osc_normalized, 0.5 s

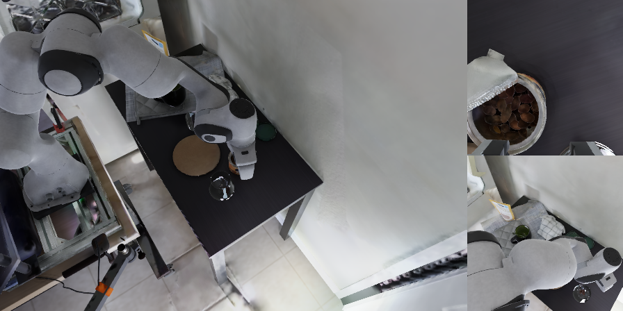R 542 -285 119, 0 0 -100, -35 -94 0, 39. Camera 236 -742 1097, 26 43 -87, 85 -53 0

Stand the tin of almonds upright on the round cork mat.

[0.041, -0.015, -0.206, 0.000, 0.000, 0.004, 0.12]
